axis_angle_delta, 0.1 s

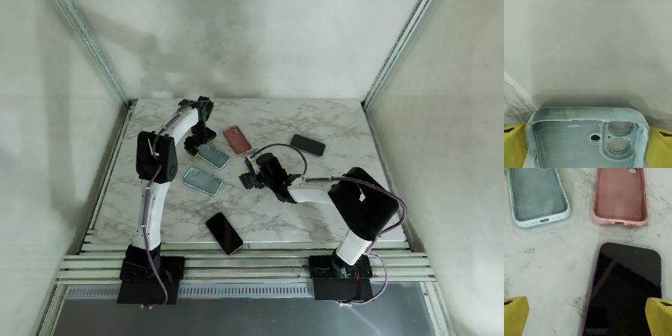R 339 -21 60, 64 44 -63, 58 -81 3, 80. L 477 195 13, 5 8 -100, 80 -61 -1, 75. Camera -110 -8 851, 50 -1 -87, -1 -100 1

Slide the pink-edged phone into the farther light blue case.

right position: -1.5 -2.8 -0.8; rotation: 0.18 0.13 -0.97 8.1; gripper: 8.6
left position: -0.5 -0.1 -1.2; rotation: 0.26 0.78 -0.57 1.1; gripper: 6.8
